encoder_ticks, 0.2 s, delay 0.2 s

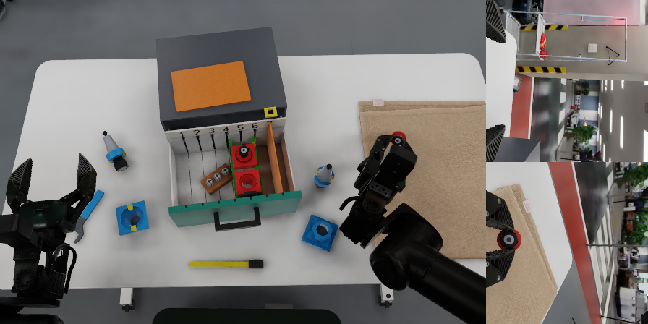R joints -30 -45 67 -93 -65 -19 -73, 546 -339 81, 79 -51 -35, -54 -84 0, 22. L joints 23 20 8 -112 23 -3 6, 490 366 173, 100 9 -4, 9 -99 4, 95. Camera 174 -3 850, 39 1 -92, 0 -100 -1
1707,1533,2807,990,1307,1833,1221,22,2308,2278,2142,769,2314,2017,2115,95

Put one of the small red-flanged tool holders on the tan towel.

1733,1555,2778,1019,1328,1835,1243,0,2308,2278,2142,769,2314,2017,2115,95
